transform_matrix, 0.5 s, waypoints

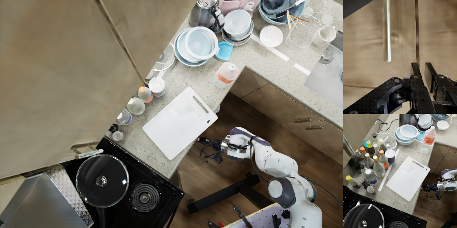R 604 49 -152, 57 71 -41, 39 20 90, 13. Camera 702 173 1436, 7 -3 -100, -44 -90 0
matrix: -0.720 0.391 0.573 0.604 0.674 0.200 0.711 0.049 0.164 0.898 -0.408 -0.152; gripper: 0.013

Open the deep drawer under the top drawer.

matrix: -0.747 0.461 0.480 0.535 0.631 0.263 0.730 0.117 0.210 0.848 -0.487 -0.187; gripper: 0.052
